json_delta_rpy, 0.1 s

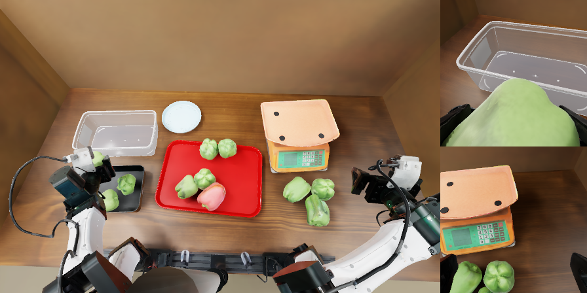R 229 -430 282, 84 -7 -54, -8 -100 0, 95. L 295 428 168, 85 31 -43, 32 -95 -4, 75. Camera -4 -12 845, 48 2 -88, 3 -100 0

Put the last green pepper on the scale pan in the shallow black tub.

{"right": {"grip": 1.00}, "left": {"position": {"x": -4.8, "y": 16.1, "z": -21.7}, "rotation": {"roll": -1.7, "pitch": 2.7, "yaw": 1.7}, "grip": 0.72}}
